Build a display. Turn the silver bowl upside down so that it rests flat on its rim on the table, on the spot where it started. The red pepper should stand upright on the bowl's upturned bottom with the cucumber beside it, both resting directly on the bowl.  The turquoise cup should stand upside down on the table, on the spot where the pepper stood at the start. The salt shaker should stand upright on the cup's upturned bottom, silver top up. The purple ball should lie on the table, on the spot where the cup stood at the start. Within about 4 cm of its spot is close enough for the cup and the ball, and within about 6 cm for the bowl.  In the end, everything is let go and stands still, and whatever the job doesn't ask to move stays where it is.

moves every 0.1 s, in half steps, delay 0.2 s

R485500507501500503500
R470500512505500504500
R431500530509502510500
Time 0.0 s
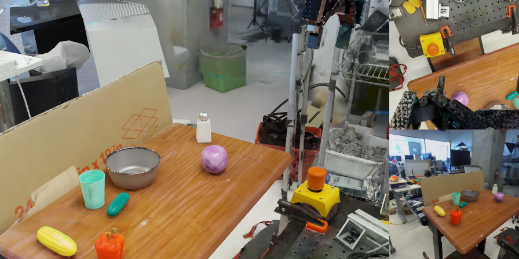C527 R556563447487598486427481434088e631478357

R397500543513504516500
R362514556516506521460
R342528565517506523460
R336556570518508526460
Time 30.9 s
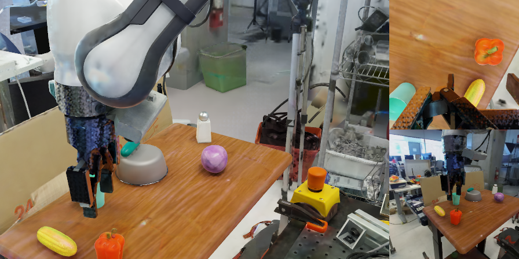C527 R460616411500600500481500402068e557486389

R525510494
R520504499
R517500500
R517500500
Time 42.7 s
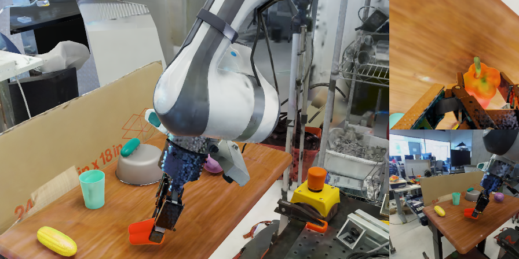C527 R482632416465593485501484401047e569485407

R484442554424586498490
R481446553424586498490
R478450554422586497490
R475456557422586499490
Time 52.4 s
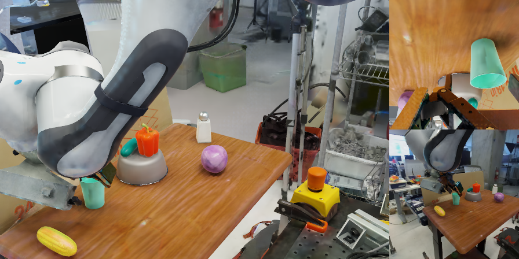C527 R451624443522579557407501536073e534508379

R485478507506494500500
R486480503506494500500
R489484500504496500500
R494488500
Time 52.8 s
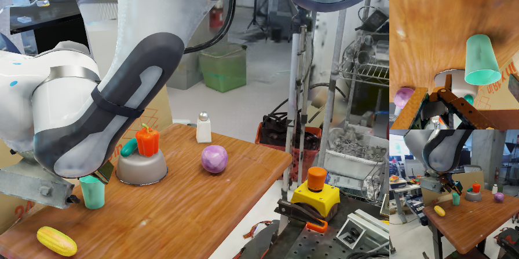C527 R449623445522578559406501534073e533509379

R498494499
hold
hold
hold
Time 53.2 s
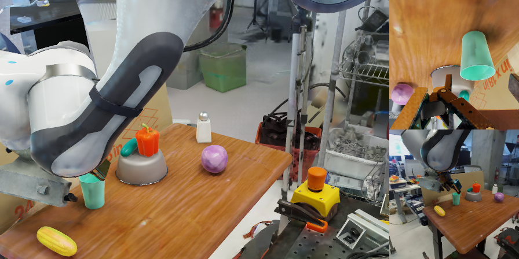C527 R448621445521577561406500533073e533509378

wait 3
R502512501
R502520505
R504542512
R505560521
R502570524
R499574527
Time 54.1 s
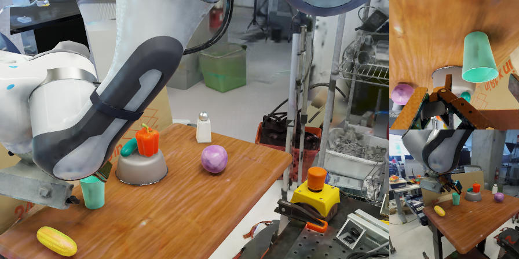C527 R449623446523576561406501533073e533510379

R494558521500500506500
R489542517500502506500
R484522509499502508500
R481512506499502508500
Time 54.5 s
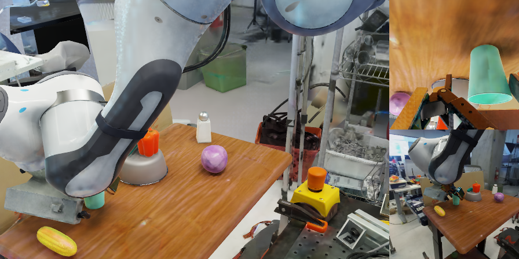C527 R452632449524575561405504532073e530514379

R482508504499502508500
R486508503499502508500
R488508504499502508460
R488510504499502508460
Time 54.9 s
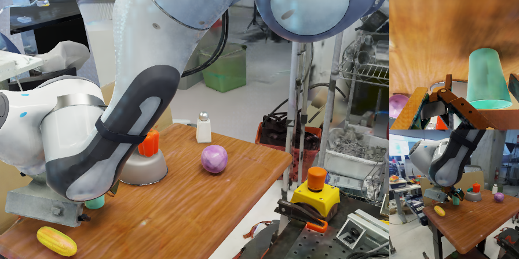C527 R451633449523575561405503532073e530516380

R490508503499502508460
R493506502500502506460
R496504500499502502460
R499504497499500502460
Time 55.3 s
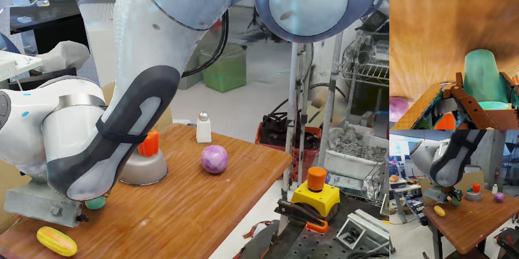C527 R450634450522576561405501532048e530516380

R500496496498500499460
R500488496497500501460
R503476491490502505490
R509464486482504508490
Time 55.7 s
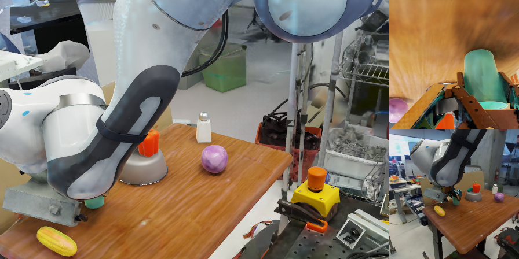C527 R449634450521576561406500533047e530516380

R520454473464506517490
R533448461447508523490
R551454448429508529490
R563456440419508534490
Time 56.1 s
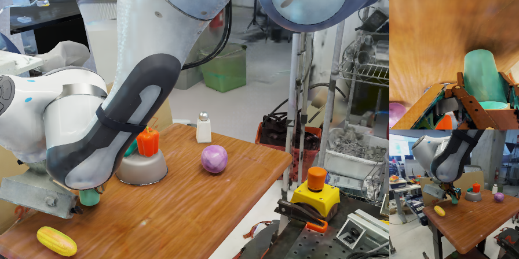C527 R448632450517581556406496535047e532513383

R570464432414508537490
R573470429416508537490
R570480426418506538490
R566486426422506537490
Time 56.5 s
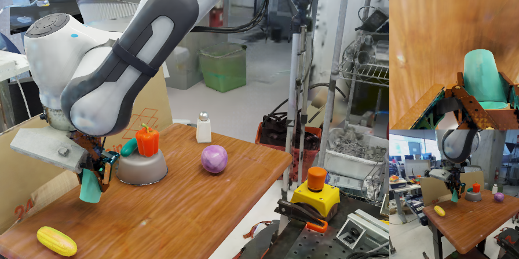C527 R451628445503598521410494543047e542501395

R560496428424506538490
R557504432426506539490
R551512438428506540490
R546520440430506538490
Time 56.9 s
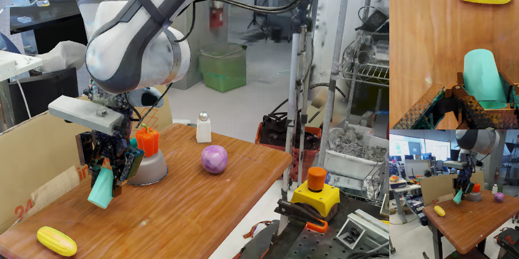C527 R458628438484597481414496551047e554496408

R537524445439504533490
R526528448447502527490
R513522454463500520490
R504514459476498514490
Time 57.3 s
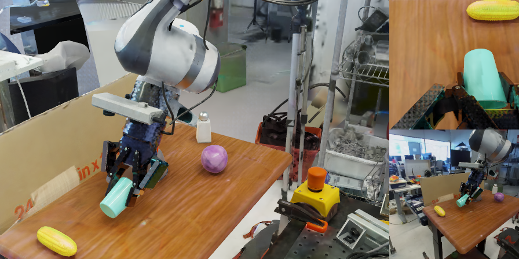C527 R464630434468583455417498556047e561497419

R496502464486498510490
R492492469491498507490
R493488474492498505490
R496488477493498506490
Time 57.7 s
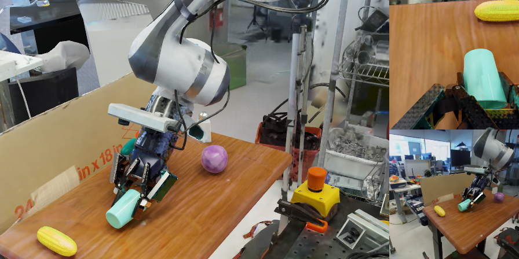C527 R466635431461574445418500558047e564502426

R499490480494498504490
R499490478494498504490
R502492482495496502490
R503494486
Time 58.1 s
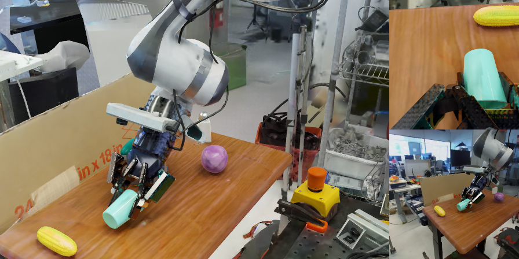C527 R465634430460573444418500558047e563502426

R503498491
R503498497
hold
hold
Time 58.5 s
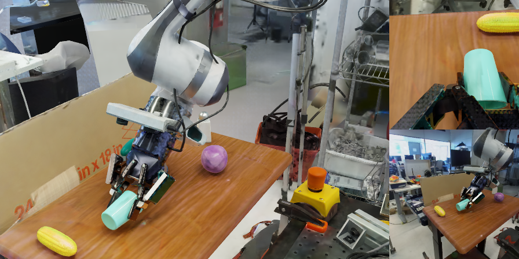C527 R465633428460571442418500557047e563502426

hold
R504500501
R504500501
R504500501
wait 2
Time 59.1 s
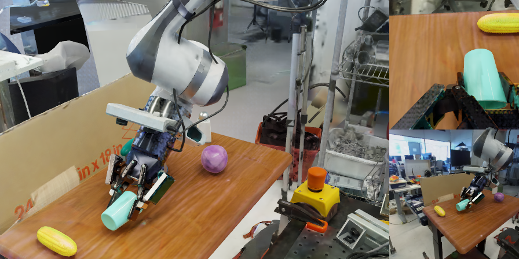C527 R465634428460571442417500556047e563502426

hold
hold
hold
hold
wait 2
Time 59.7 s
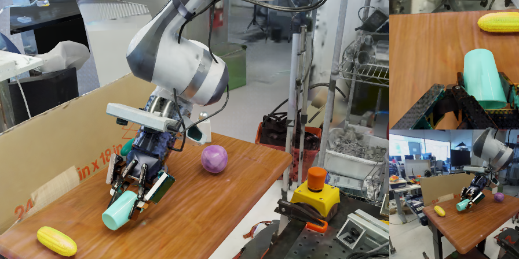C527 R465634428461572442417500556047e563501426

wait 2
R499502502
R499506502
R497512501
R497516501
R496520500
R493524502
R490526503
R490524503
R490522505
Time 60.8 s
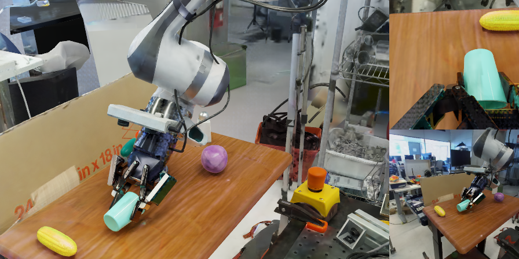C527 R466634428461572442417500556047e563501426

R487518506
R487518506501502503530
R487516506501502503530
R486516508501502503530
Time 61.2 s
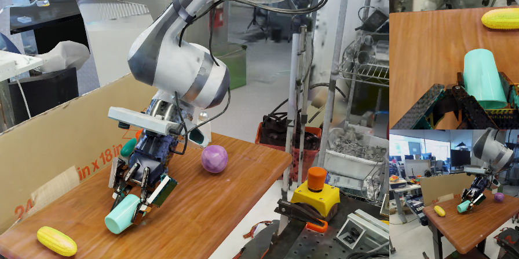C527 R467635427461572442417501556047e563502426

R487512506501500503521
R490508505507500498512
R492502504513500494500
R499500502528498483500
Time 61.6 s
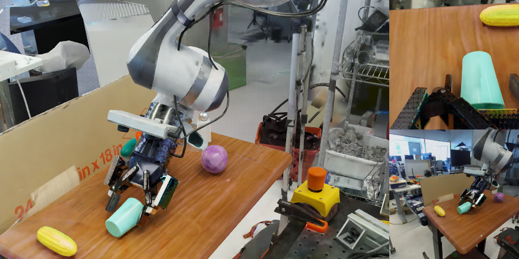C527 R466637428461572443418501557075e562503426

R504498501538498473500
R511492500551498461500
R516484497560500454500
R522478498564502453500
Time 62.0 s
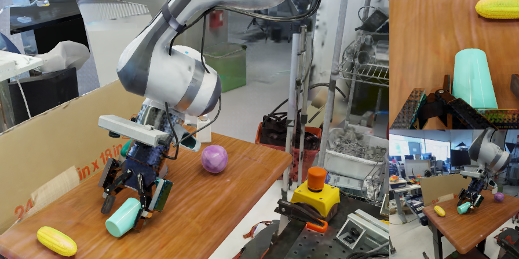C527 R463640429465580451418499556076e558503422

R528476500563502455500
R531478503563504457500
R535482509560504458500
R536486513562506459500
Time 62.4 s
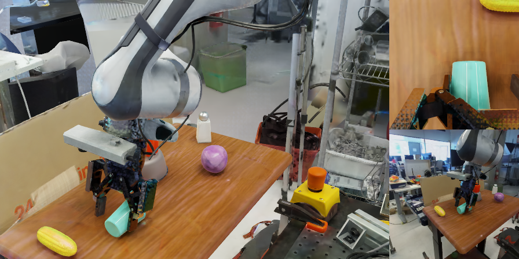C527 R462640428483595474416500555076e550499408

R536488513563506457500
R533488514566506454500
R524488517571506452500
R515494523570506453500
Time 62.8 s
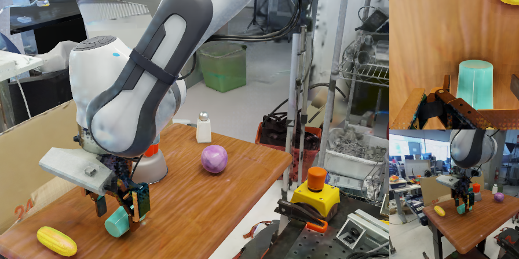C527 R465638428505599509416500554076e544498389

R509498527567504457500
R507500532555504465500
R506500536546504472500
R507498539532504484500
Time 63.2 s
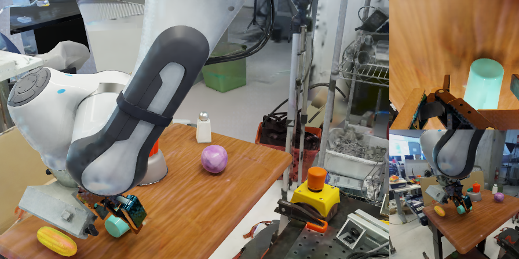C527 R467637426526589538416501555076e538503374

R507494539521504491500
R510490536513504494500
R512486530510504495500
R514486526508504495500
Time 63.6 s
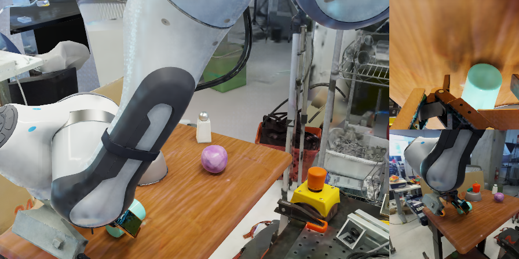C527 R466639427532581548416500555076e534509368

R515488523508504495500
R513494517506504496500
R509498512
R504500506
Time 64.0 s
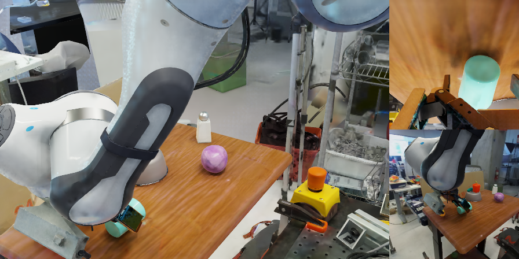C527 R466637429534579550417500555076e533510368

hold
R499504497
R498504495
R498504495
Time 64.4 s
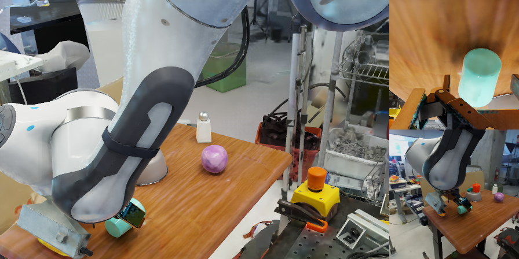C527 R468637431535578552418500557076e533510369

R500502496
hold
hold
hold
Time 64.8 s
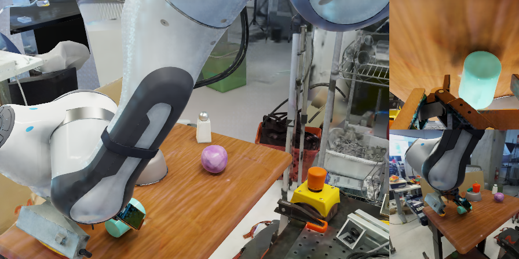C527 R467637430535578551418500557076e533510369

hold
R502500501
R502502501
R503502499
R504504500
R504504500
R504506500
R504506500500498500460
R504504500500498500460
R504504500499500502460
R504502500499500502460
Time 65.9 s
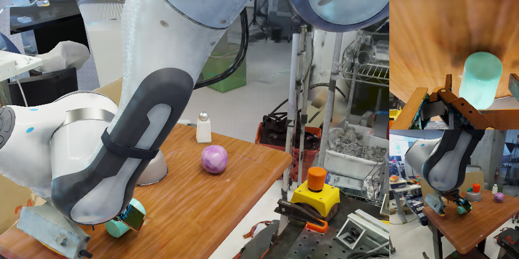C527 R468637431535578551418500557068e533510369

R503502499499500502460
R503502499499500502460
R503496499499500502460
R503488499499500502460
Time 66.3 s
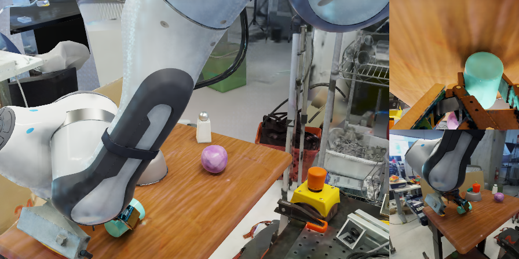C527 R468637431535578551418500557045e533510369

R503472497493500508490
R502458494487500512490
R502444488472504524490
R504434482460506534490
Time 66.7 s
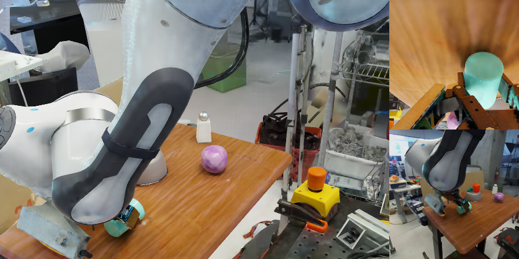C527 R467637431535578551418500557045e533510369

R507440469443508545490
R510448457434508552490
R513460443431506555490
R513470436430506557490
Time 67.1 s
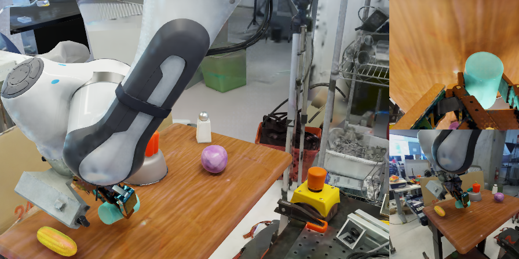C527 R465631430522591536420495560045e541500376

R512478432435504555490
R511482436440504553490
R510484444448504549490
R507486451453506547490
